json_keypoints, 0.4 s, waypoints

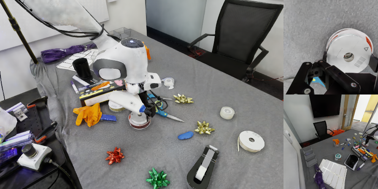R 526 -304 34, 0 0 -100, -32 95 0, 82. Camera 283 -725 590, 39 64 -66, 82 -57 -7
{"arm": {"points": [525.2, -303.9, 154.2, 542.1, -352.1, 34.3, 509.2, -256.1, 34.0]}}

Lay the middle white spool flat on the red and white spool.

{"arm": {"points": [525.2, -303.7, 154.2, 543.3, -355.2, 34.3, 508.2, -252.8, 34.0]}}
